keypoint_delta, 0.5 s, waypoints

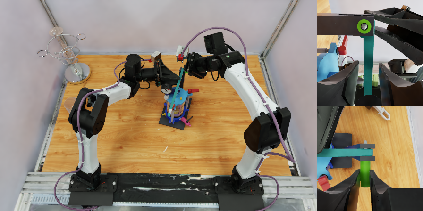R 122 715 583, -60 68 43, 27 -34 90, 15. L 61 719 547, 100 1 9, 1 -100 2, 28. Camera 962, -2 86 50, 100 2 0

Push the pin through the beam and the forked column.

R499501500495506481506492520 L501500500500495499500504499
